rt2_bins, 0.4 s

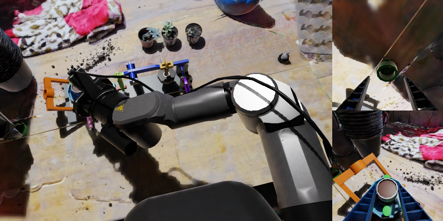R 499 174 104, 66 56 -50, 65 -76 0, 40. L 440 396 49, 0 0 -100, 78 63 0, 66. Camera 144 -7 841, 30 -6 -95, -21 -98 0

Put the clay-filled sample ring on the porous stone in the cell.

0 127 128 124 130 128 126 255 128 128 129 128 128 128 89
